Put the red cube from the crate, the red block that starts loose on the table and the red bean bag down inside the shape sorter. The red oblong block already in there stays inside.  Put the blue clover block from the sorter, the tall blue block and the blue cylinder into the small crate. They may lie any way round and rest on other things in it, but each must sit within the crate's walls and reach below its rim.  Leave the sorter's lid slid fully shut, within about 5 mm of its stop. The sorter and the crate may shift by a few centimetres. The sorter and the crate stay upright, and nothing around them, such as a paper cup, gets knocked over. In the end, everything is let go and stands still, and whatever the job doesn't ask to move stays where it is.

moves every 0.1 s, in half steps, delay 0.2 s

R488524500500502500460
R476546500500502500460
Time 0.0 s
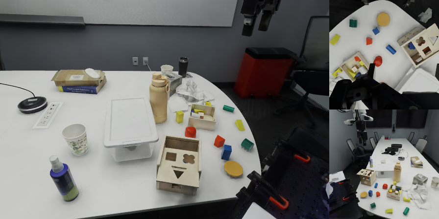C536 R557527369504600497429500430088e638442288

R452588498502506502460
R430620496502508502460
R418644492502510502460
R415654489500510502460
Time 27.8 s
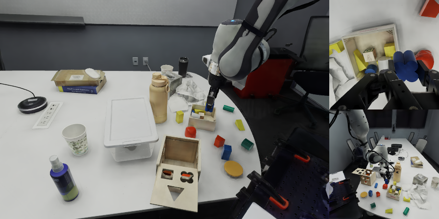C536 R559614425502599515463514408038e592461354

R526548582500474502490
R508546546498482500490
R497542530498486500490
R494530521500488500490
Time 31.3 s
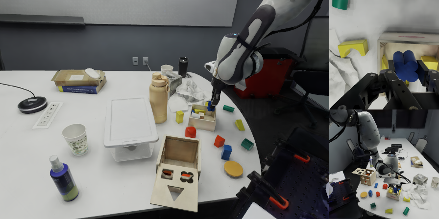C536 R567629441499599513479513403038e597477371

R490588521
R490574521
R491560519
R491544519
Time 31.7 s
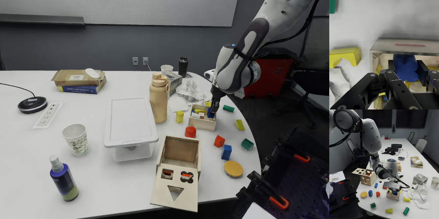C536 R567638440499599512479512403038e596482374

R491532519
R491524519
R491520519
R491518515
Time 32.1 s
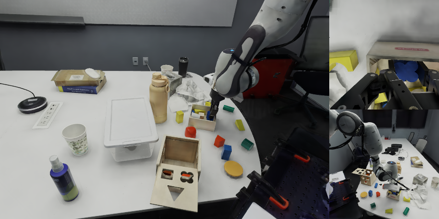C536 R567642441499599513479512403038e595486375

R494516509
R497510504502502500514
R500504502502502500511
R500498500500502500511
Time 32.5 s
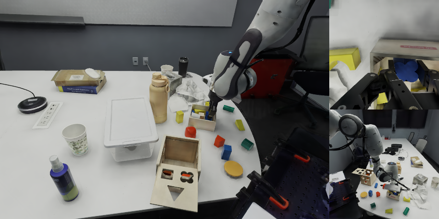C536 R566645443499599514480514403038e594489376

R500496498
R500496498
R501496496
R503496494
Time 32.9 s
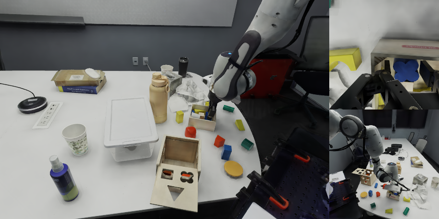C536 R566645443499599515479515403049e593489376

R503496494
R503496494
R503496496
R503496496
R504468489
R507438483
R508388475
R511344470
R515358415494502501506
R519388361490504500506
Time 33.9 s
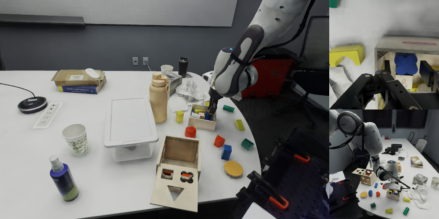C536 R566635443499599516479516404049e595481372

R525428315486504500500
R526454295484504499500
R520460296486504500500
R516458306489504502500
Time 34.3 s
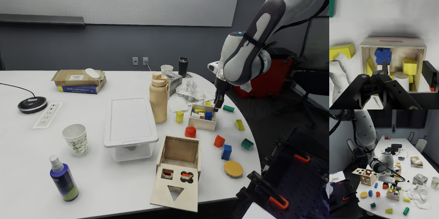C536 R568623424501599510477510403055e597466362

R513456313491504503500
R514454318491504503500
R511486346493504503500
R506520373495504503500
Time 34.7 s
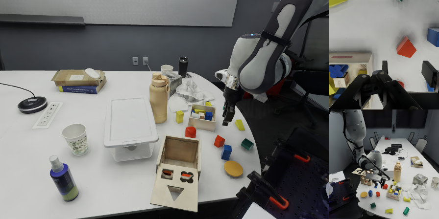C536 R571620395502600502475503403055e597458353

R503550423
R502572464
R501574494
R499574508
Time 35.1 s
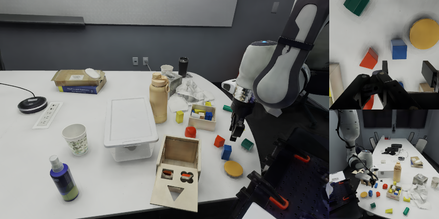C536 R572623378501600499474500403055e595456350

R495562515
R493550519
R491538519
R491528519
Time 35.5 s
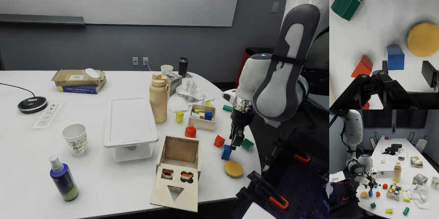C536 R573631377501600499474499403055e590463355

R493520517
R493514515
R493512515
R493510515
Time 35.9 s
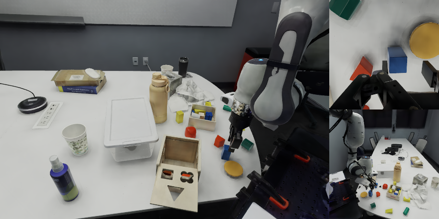C536 R572634378501600499474499403055e588465357

R493510515
R496510511
R497508508
R499504504
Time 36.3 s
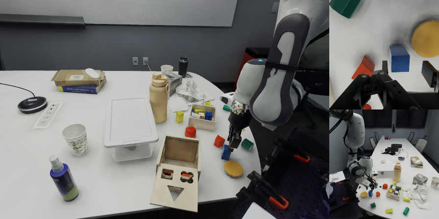C536 R572634379500600500473500404055e587466358

hold
hold
hold
hold
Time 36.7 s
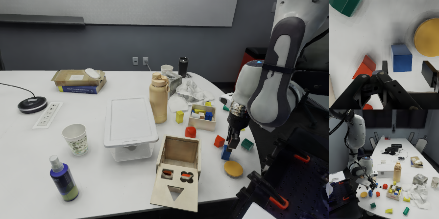C536 R571635379500600500473500404055e586467358

hold
hold
hold
hold
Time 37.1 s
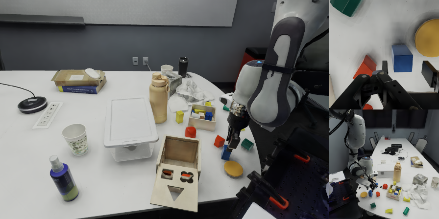C536 R571635380500600500474500404055e586467358

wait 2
R500506500500494500500
R499516504500486500500
R497528506500486500500
R495538507500486500500
R497544504500490500500
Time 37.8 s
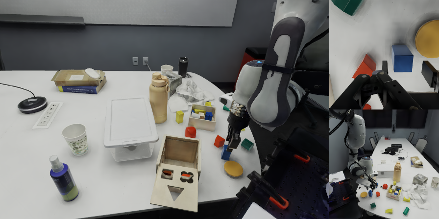C536 R571636380500600501478501403055e586468359

R498546498500494500500
R498536498
R496526497
R496518499
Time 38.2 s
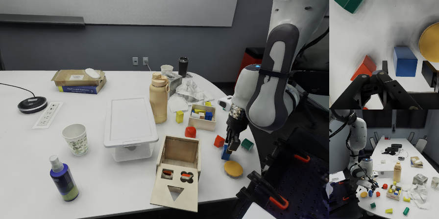C536 R572640380500600501480501402055e585471361

R496512501
R496510501500498500460
R496510501500498500460
R496510499498498500460
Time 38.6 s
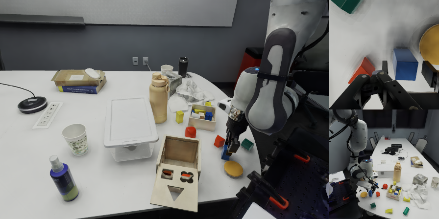C536 R572641380500600501481501402051e584473362

R498508500498498500460
R498504500500500500468
R500504498500502500471
R500504498500502500471
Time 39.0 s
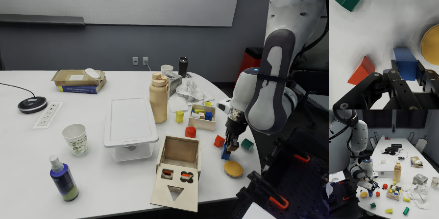C536 R571641380500600501483501402030e583473362

R500504498500502500471
R500504498
R500504498
R500504498
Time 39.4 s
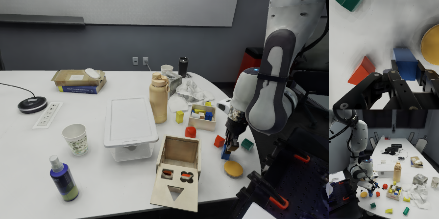C536 R571641380500600501482501402030e583473362

R500504498
R503476494
R506450489
R508402491
R509354494
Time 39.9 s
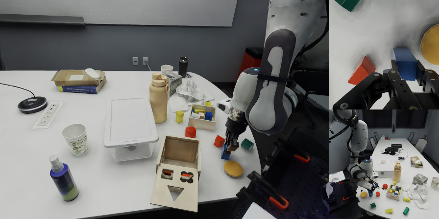C536 R571641380500600501482501402030e584471360

R506344538
R500348579498504498490
R499376622
R496406648500502498490
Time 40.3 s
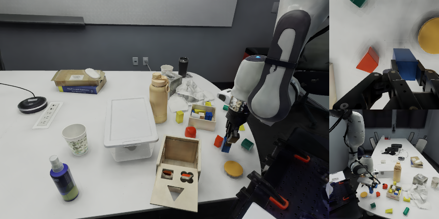C536 R569627385500600501480501402030e591463356

R492432661
R484448662500500498490
R476464658
R470478657496502499490
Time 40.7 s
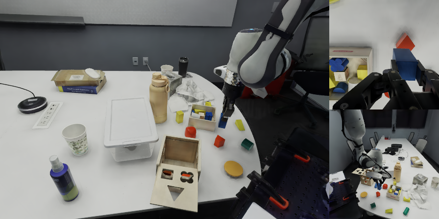C536 R568615409501600504478504403030e601457355

R474510613
R479534571493500503490
R486548534493498503490
R491548517493496503490
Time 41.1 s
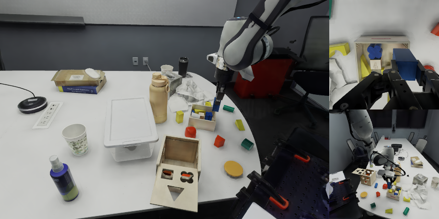C536 R565614429503600506476506403030e601462360

R494534511495496503490
R496520511
R498508510
R501498508
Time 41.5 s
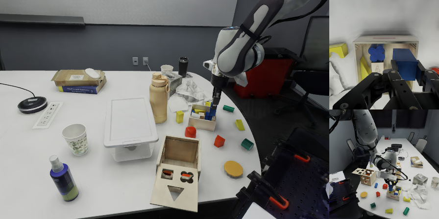C536 R564623430503600503476504403030e599469366

R501492508
R501486506
R499484506
R499484506
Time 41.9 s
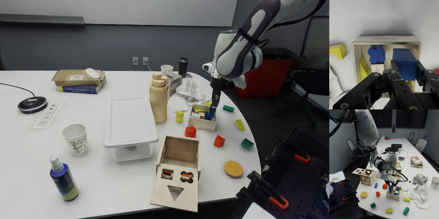C536 R564625430503600503476503403030e599470367

R499484506
R501486504
R502486500
R503488496
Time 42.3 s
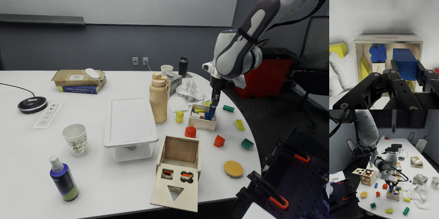C536 R564624432502600503478504403030e599471367

R499488496
R497490493
R497494491
R502496490
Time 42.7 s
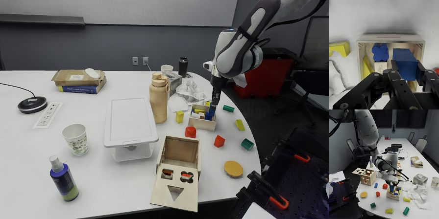C536 R564623432501600503478504403030e599470367

R504498491
R503500492
R503500494
hold
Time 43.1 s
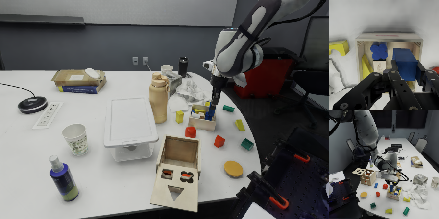C536 R564623431501600503478503403030e600470367

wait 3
R499522506498500502490
R496544509495500503490
R496570509
R496592511
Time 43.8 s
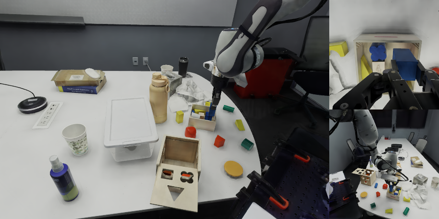C536 R564623431501600502477503403030e600470367

R491594515
R488588520
R490574521
R495562519
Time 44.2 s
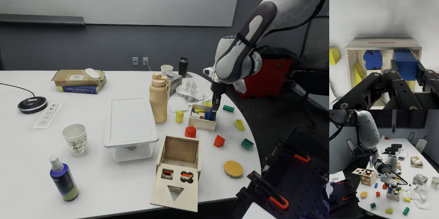C536 R565631429501600499477499403030e600475370

R497546520
R496534522
R496526522506498499490
R496522522506498499490
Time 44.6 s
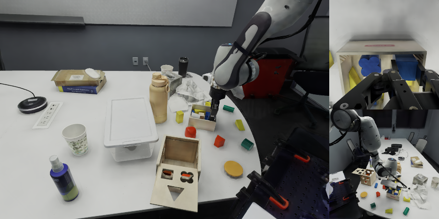C536 R564637429500600499477499403030e599480373

R497522520
R497522518
R497522516504498499514
R496518509502498498511
